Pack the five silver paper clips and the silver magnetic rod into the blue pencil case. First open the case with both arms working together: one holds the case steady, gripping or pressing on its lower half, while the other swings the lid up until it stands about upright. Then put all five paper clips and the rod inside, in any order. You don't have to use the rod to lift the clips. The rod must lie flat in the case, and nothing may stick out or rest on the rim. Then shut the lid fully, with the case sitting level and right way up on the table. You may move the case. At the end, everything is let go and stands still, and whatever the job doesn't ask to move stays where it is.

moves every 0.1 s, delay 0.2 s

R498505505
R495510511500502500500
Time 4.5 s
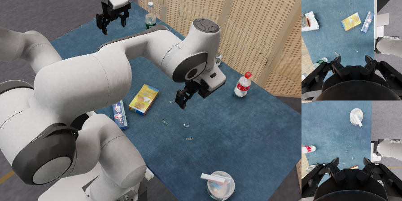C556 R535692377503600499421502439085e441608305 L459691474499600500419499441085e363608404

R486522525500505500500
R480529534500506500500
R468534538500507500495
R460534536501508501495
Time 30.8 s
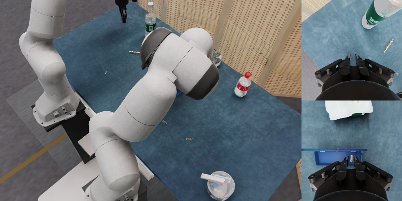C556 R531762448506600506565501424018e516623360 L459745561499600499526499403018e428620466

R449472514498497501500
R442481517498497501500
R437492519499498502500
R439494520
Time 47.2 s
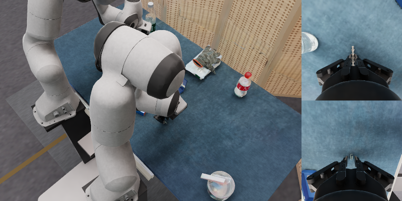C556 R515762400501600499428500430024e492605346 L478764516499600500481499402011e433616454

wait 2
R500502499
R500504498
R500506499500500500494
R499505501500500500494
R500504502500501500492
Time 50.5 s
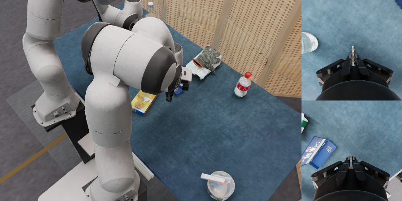C556 R522749422504600503492503400007e488605347 L478764516499600500481499402011e433616454

R514509547499467497493
R513517538499471498493
R512520532499474498493
R507520519499480498493
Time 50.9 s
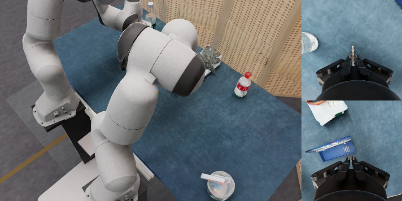C556 R528752442505600504541502409007e506613354 L478764516499600500481499402011e433616454

R504518510500486498493
R502514502500493499493
R502510501
R501506501500500499514
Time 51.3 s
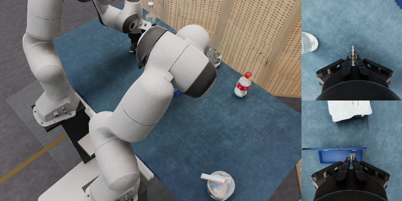C556 R530760448505600505564500423007e515622360 L478764516499600500481499402011e433616454

R500503502500500499511
R500501501500500500511
hold
hold
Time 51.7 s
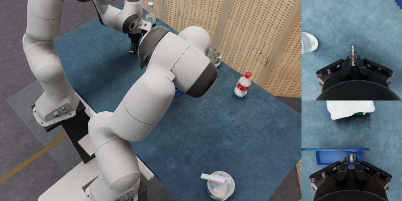C556 R530763449506600505564500423017e516623361 L478764516499600500481499402011e433616454

hold
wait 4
R500492500 L500492499
R500485500 L501484499500502500490
R507470492 L511471485501508499490
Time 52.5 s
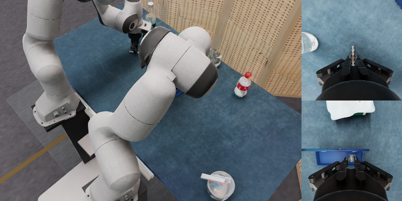C556 R530762449505600505564500423018e516623360 L478764516499600500481500402011e432615453

R512461483499500501500 L521465472502512498490
R527463467498500502500 L533471454503515497490
R535471459498500503500 L537480449504516498490
R539480456498500503500 L540492448504516498490
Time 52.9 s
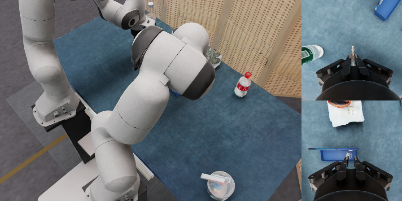C556 R537748443505600504564500423018e511616352 L487750505502600502465503407011e426610446

R537482457 L541495448504516498490
R528484466498500501500 L540501449504515497490
R522486472 L540505449505515497490
R513490484499500502500 L537516454504515498490
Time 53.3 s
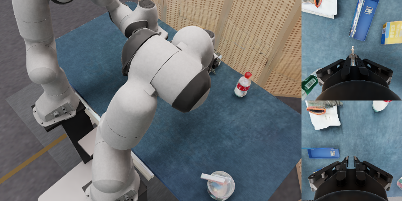C556 R552741427502600502564500423018e506610342 L503747485506600506445509417011e425608439

R509492489 L535522459504514499490
R503497496 L524526476504510499490
L513526487503507499490
L503520499502504500490
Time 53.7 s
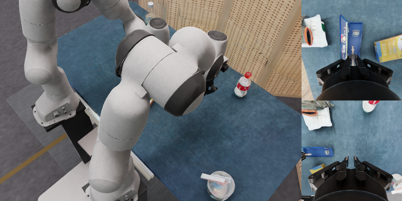C556 R558737420500600501564501423018e503608339 L519755464511599511427516433011e434612435

L502514502
L502507501
L501505500
L500503500500500499514
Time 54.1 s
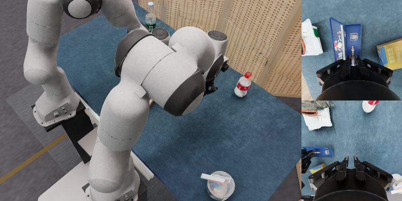C556 R557737420500600501564501423018e503608339 L519761463512599512425517436011e440616434

L501502500500500499507
L500502500499500500506
hold
hold
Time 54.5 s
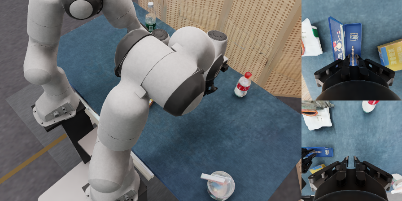C556 R557737420500600501564500423018e503608339 L519762463512599512425517436018e441616435

hold
hold
hold
hold
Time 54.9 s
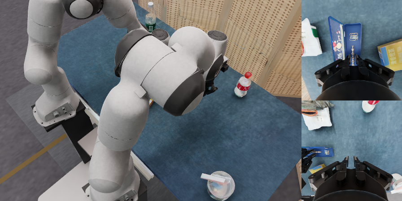C556 R557737420500600500564500423018e503608339 L519762463512599511425517436018e441616435

hold
hold
L500492500
L500484500
L499466500
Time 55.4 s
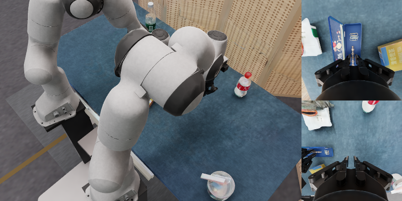C556 R557737420500600501564500423018e503608339 L520762463512599511425516436018e439615435

L498455500
L505458505499500502500
L513469509498500504500
L525489515495500507488
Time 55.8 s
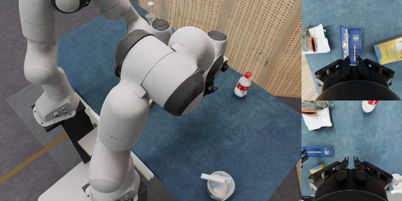C556 R557737420500600501564500423018e503608339 L521745464512599511425516436018e433611435

L531498517493500508488
L531510516494500507486
L526516513495500506494
L512517505497500503500
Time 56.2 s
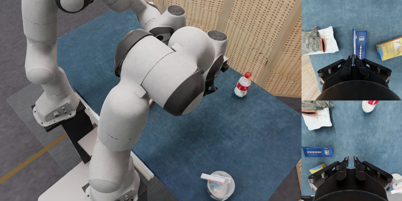C556 R557737420500600501564500423018e503608339 L530743470503600504424505435005e436613437

L505513502
L499509500
L499510499
L496505497
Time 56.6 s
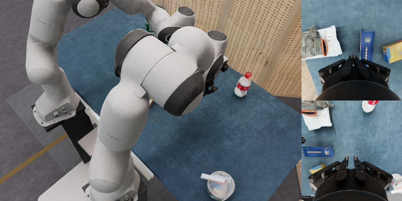C556 R557737420500600501564500423018e503608339 L535749472499600500424499435001e444619440

L491498493
L487491489
L486490488
L485494488
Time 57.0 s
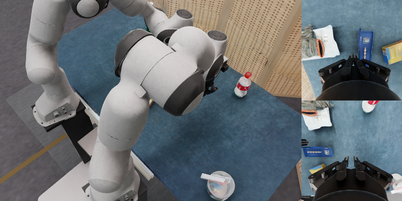C556 R557737420500600501564500423018e503608339 L533751470499600500424499435001e443619439

L484497488
L482506487
L481512485
L484520487
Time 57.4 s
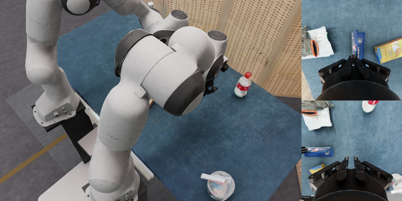C556 R557737420500600501564500423018e503608339 L527749465499600500424499435001e439615437

L487521490
L494516496
L497510498
L499504499
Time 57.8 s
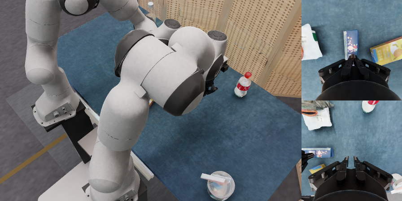C556 R557737420500600501564500423018e503608339 L521756460499600500424499435001e438615436

L499503499
L499503500
L500503500
hold
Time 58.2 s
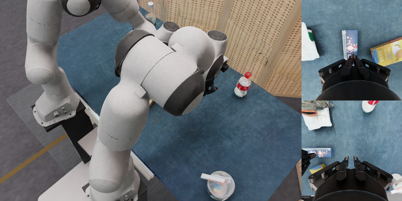C556 R557737420500600501564500423018e503608339 L520758459499600500424499435001e440615436

L500501500
hold
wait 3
L500494500501500500514
L500488500500500500508
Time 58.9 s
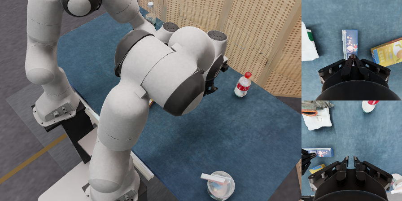C556 R557737420500600501564500423018e503608339 L520759459499600500424499435001e440616436

L499470500500500500530
L498458501500500501521
L498455501500500501540
L498463501501500501532
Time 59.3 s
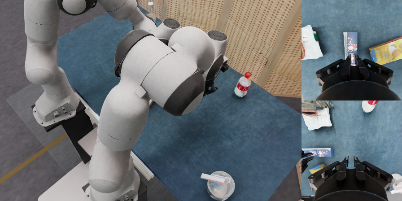C556 R557737420500600501564500423018e503608339 L521751459500600500424500435017e436613435

L498479501501500501530
L498486500500500501521
L499494501500500500512
L500497501
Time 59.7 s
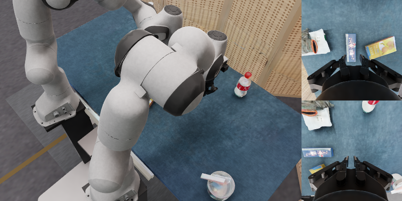C556 R557737420500600501564500423018e503608339 L520738459499600501424500435052e427608434

hold
hold
hold
hold
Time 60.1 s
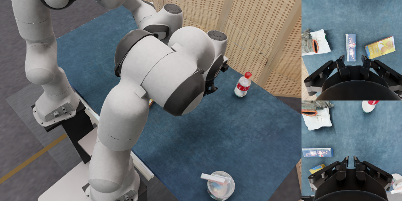C556 R557737420500600501564500423018e503608339 L520737459499600500424500435060e426607434

hold
hold
hold
hold
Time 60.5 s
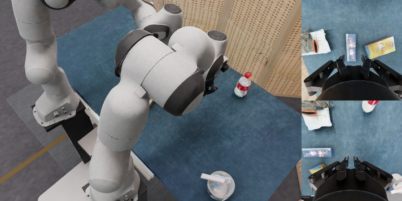C556 R557737420500600501564500423018e503608339 L520737460499600501424500435060e426607434

hold
hold
hold
hold
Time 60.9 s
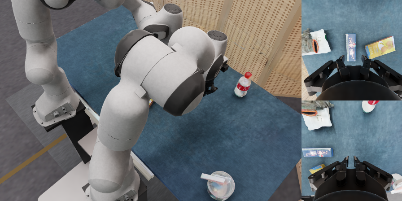C556 R557737420500600501564500423018e503608339 L520736460499600501424500435060e426607434

hold
hold
hold
hold
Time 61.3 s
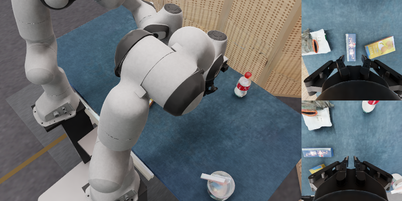C556 R557737420500600501564500423018e503608339 L520736460499600501424500435060e426607434

done
